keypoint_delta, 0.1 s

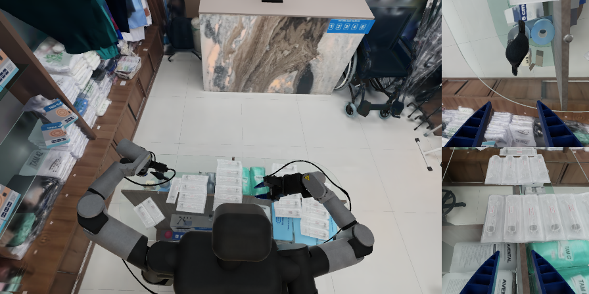R 193 1109 428, -76 64 6, 8 0 100, 39. L -358 1087 547, -8 97 24, -22 22 -95, 56. Camera 1227, 1 85 53, 100 -1 0

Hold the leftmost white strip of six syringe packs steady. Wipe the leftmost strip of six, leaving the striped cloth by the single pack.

R500500500500500495500500504 L500487489499501497501499505
